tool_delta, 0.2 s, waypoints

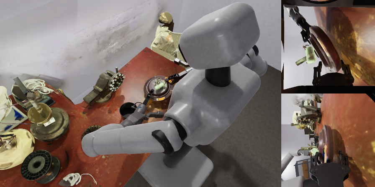R 180 913 708, -89 33 -33, 27 94 22, 72. L 59 928 617, 38 29 88, -27 94 -20, 65. Camera 975, -1 83 56, 100 1 0

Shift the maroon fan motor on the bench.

R497503505499499501500 L504497502501501500498
